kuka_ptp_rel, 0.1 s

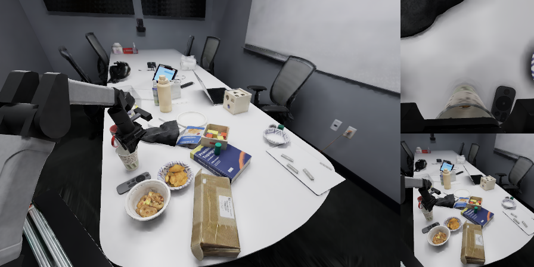R joints 31 141 114 -53 8 34, 408 250 105, 22 -3 -98, -6 -100 1, 44. Camera 163 -281 580, 67 45 -59, 58 -82 4

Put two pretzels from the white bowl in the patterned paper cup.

PTP_REL {A1 0.00, A2 -0.45, A3 0.17, A4 -0.39, A5 -0.02, A6 0.00}
GRIP(52.6)
